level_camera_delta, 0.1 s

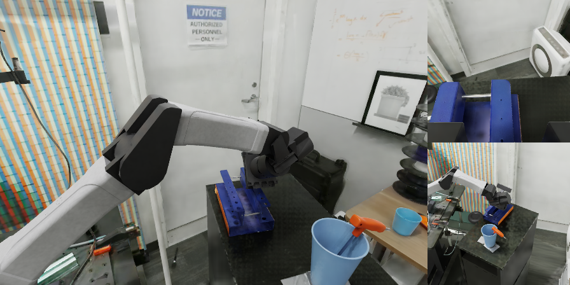R 102 390 535, -16 60 79, 98 5 17, 21. Camera 458, -1 42 91, 100 2 0

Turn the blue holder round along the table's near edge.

R502505508505494496479
